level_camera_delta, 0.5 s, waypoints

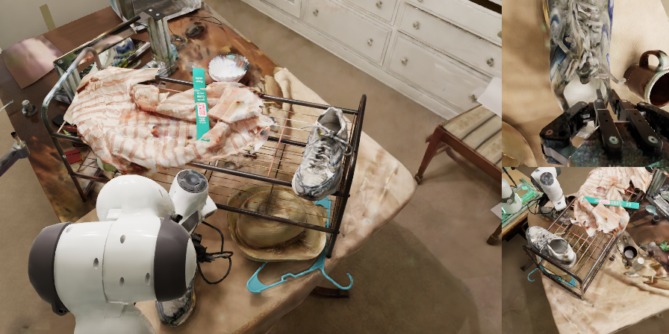R -216 1156 636, -25 97 5, -96 -25 12, 18. Camera 1245, 0 78 62, 100 0 0

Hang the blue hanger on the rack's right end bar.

R499499499500500500524
